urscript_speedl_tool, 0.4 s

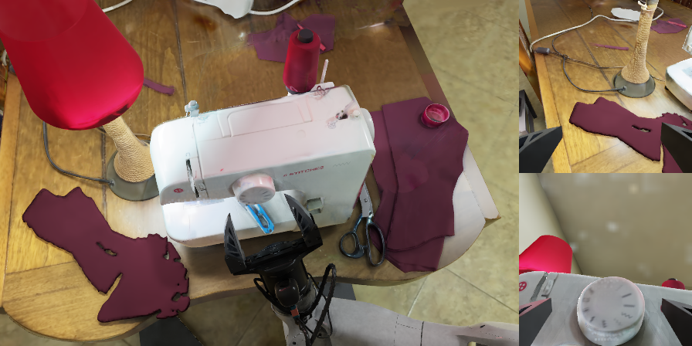R -1 569 206, -32 -74 59, 94 -18 29, 88. L -430 523 78, 19 57 80, 97 -1 -22, 90. Camera 796, 0 91 42, 100 0 0

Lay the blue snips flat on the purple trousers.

speedl(in_tool([-0.022, 0.016, -0.060, 0.27, -0.52, 0.39]), a=5) # right
rq_move(28) # right
speedl(in_tool([0.000, 0.000, 0.000, 0.00, 0.00, 0.00]), a=5) # left
rq_move(0) # left
